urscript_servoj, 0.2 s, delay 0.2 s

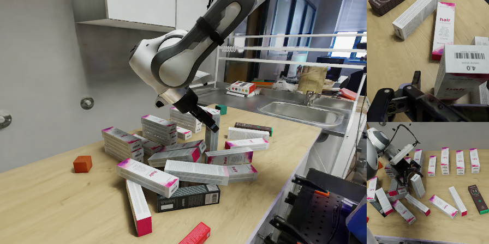R joints 25 22 -8 -110 -27 96 -33, 481 27 113, -35 -61 -71, -87 50 0, 88. Camera 135 569 365, 62 -70 -35, -75 -66 2
servoj([0.4401, 0.3920, -0.1359, -1.9151, -0.4665, 1.6677, -0.5675])
rq_move(1)

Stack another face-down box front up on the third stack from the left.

servoj([0.4414, 0.4009, -0.1358, -1.9050, -0.4635, 1.6635, -0.5669])
rq_move(0)
